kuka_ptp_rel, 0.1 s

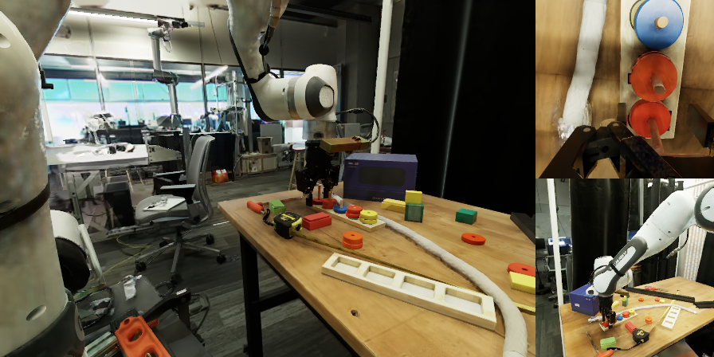R joints 11 28 3 -109 -1 136 -68, 613 144 21, -1 -1 -100, -99 14 0, 56. Camera 63 -302 246, 62 75 -22, 76 -65 -3

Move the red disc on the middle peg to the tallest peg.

GRIP(55.9)
